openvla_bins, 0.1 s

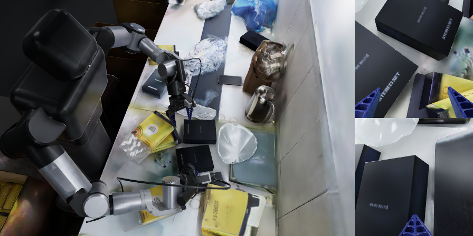R 92 254 1140, 46 -12 88, 24 97 0, 0. L 27 24 1219, 20 93 32, -81 34 -47, 85. Camera 1159, 0 -55 -84

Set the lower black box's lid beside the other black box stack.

128 128 128 128 128 128 0 133 138 127 136 138 136 213
